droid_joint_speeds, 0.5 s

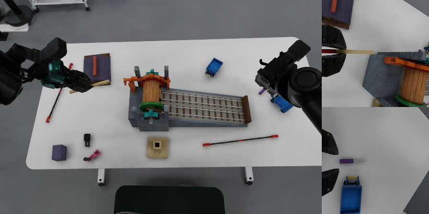R joints -52 -45 53 -74 -127 18 -76, 561 -380 70, 24 -27 -93, -75 -66 0, 28. L joints -61 62 -59 -88 25 29 -66, 522 281 170, 14 -54 -83, -97 -25 0, 8. Camera 146 -4 860, 39 4 -92, 2 -100 -4

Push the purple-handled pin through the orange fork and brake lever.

[0.00, 0.00, 0.00, 0.00, 0.00, 0.00, 0.00, 0.70, -0.14, -0.21, -0.06, 0.15, -0.26, -0.11, -0.26, 1.00]
